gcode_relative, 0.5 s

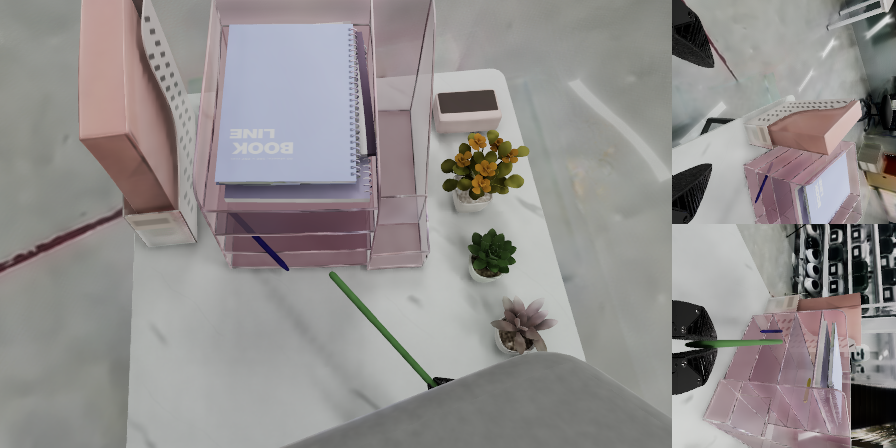R 227 -104 164, 78 55 -28, 58 -82 0, 7. L 265 448 373, 75 -29 -59, -36 -93 -1, 92. Camera 142 33 885, 41 -4 -91, -11 -99 0

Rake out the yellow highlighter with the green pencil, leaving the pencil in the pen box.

T1 G91 G1 X79.1 Y42.1 Z-4.8 A1.6 B-9.1 C-9.5 S0.0
